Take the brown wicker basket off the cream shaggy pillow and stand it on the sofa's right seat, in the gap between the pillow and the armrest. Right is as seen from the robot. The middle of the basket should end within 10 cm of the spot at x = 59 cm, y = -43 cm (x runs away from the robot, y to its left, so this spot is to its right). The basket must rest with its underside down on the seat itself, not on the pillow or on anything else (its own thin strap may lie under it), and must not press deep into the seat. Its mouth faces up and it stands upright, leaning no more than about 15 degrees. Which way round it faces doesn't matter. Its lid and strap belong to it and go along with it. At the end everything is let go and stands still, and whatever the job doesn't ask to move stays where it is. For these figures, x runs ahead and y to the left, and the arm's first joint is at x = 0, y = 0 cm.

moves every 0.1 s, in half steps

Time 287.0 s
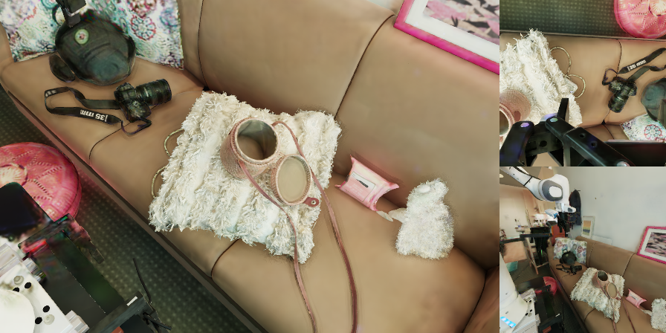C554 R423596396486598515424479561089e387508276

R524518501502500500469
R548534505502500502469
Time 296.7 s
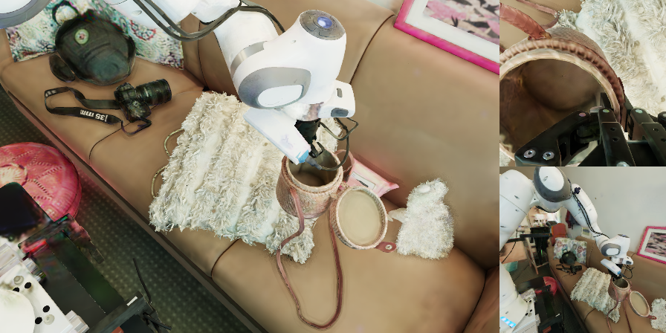C554 R526677381496600506434493575014e444542337

R549510454500514500490
R547512455500514500490
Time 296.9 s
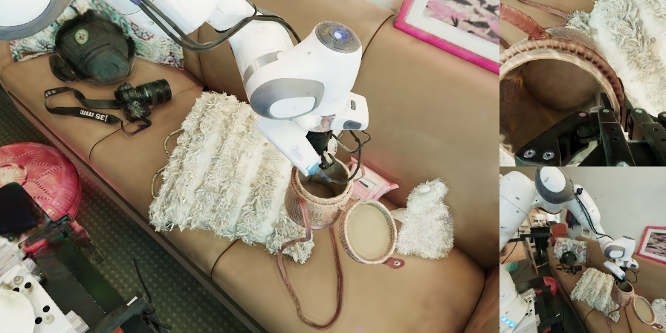C554 R532679376496600506438493578014e447543335

R546514457500514500490
R546516459500514500490
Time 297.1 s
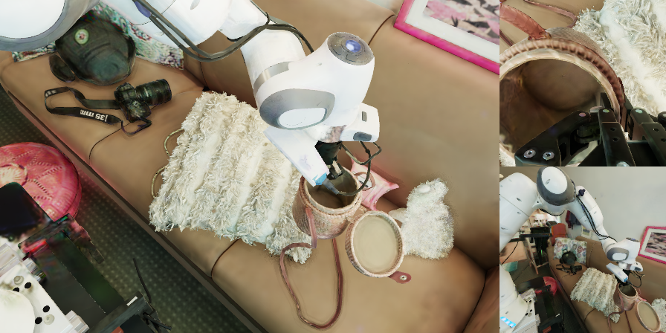C554 R537680371497600506442494581014e449545334

R546518457500514500490
R546518457500514500490
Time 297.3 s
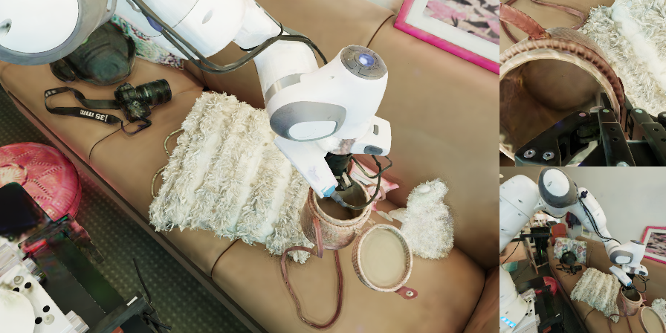C554 R541682366498600506447494584014e452548333

R546520459498514502490
R546526459500512502490
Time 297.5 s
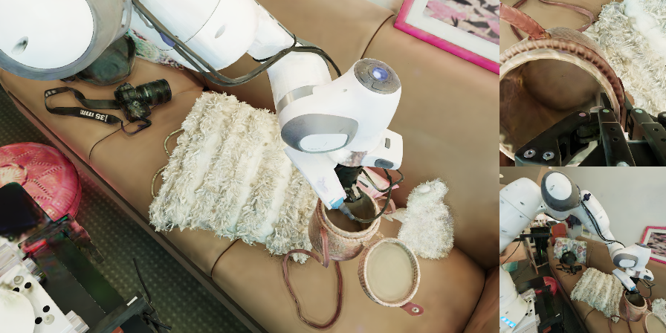C554 R546685361498600505451494587014e455551332

R546528461500512500490
R544530461500512500490
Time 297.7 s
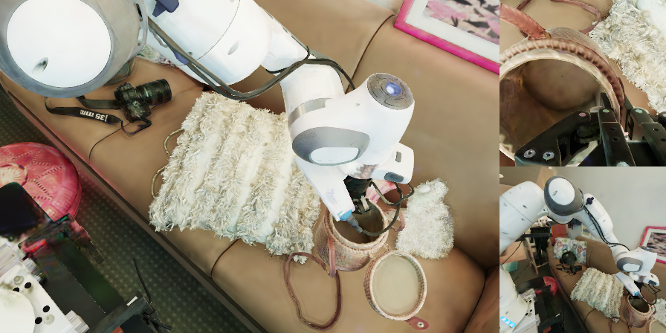C554 R551688357498600505455495589014e458555331

R543534462500512500490
R542540466500510500490
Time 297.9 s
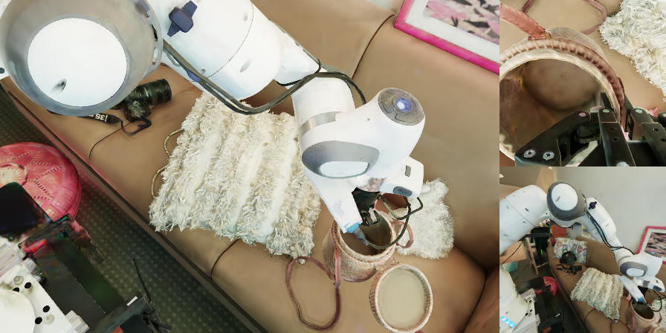C554 R555692353499600505459495591014e461559330

R538542466500510500490
R536546469500510500490
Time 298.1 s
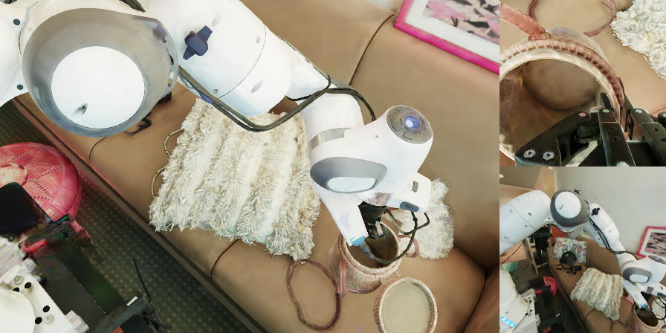C554 R559696348499600505463496593014e464564328

R534550475500508500490
R531552478500506500490
